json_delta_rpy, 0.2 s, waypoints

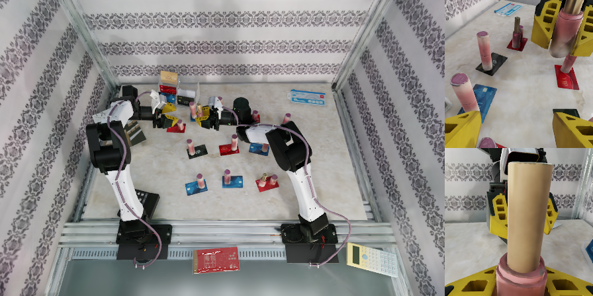R 425 110 163, 9 100 0, 100 -9 0, 23. L 449 210 149, 21 -91 -35, -96 -25 7, 53. Camera -174 0 957, 50 1 -87, 0 -100 -2

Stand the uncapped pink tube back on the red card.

{"right": {"position": {"x": 0.1, "y": 0.0, "z": 0.0}, "grip": 0.00}, "left": {"position": {"x": -33.3, "y": -26.2, "z": 100.3}, "rotation": {"roll": 0.6, "pitch": -1.6, "yaw": -0.5}, "grip": 0.53}}
